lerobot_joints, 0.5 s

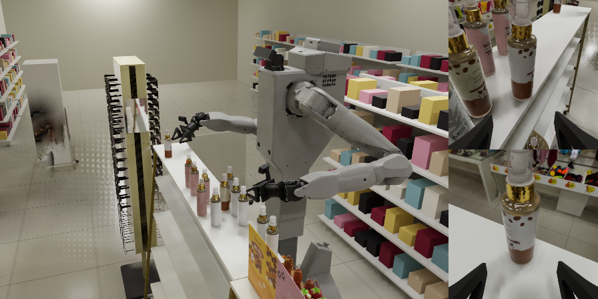R joints 26 -33 -29 117 -27 -30 40, 476 -428 87, 82 43 -39, 46 -89 0, 64. L joints -49 45 30 -124 39 4 53, 339 315 89, 49 -83 -28, -86 -51 1, 56. Camera 959 1704 822, -32 -88 -34, -94 34 0
{"right_j1.pos": 26.2, "right_j2.pos": -33.3, "right_j3.pos": -29.1, "right_j4.pos": 116.7, "right_j5.pos": -26.6, "right_j6.pos": -30.2, "right_j7.pos": 39.5, "right_grip.pos": 71, "left_j1.pos": -49.3, "left_j2.pos": 45.4, "left_j3.pos": 30.0, "left_j4.pos": -124.1, "left_j5.pos": 38.8, "left_j6.pos": 4.4, "left_j7.pos": 53.4, "left_grip.pos": 62}

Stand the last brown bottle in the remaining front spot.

{"right_j1.pos": 24.9, "right_j2.pos": -33.6, "right_j3.pos": -27.9, "right_j4.pos": 116.4, "right_j5.pos": -26.6, "right_j6.pos": -30.9, "right_j7.pos": 38.3, "right_grip.pos": 72, "left_j1.pos": -49.3, "left_j2.pos": 45.7, "left_j3.pos": 30.1, "left_j4.pos": -124.3, "left_j5.pos": 38.8, "left_j6.pos": 4.5, "left_j7.pos": 53.4, "left_grip.pos": 63}
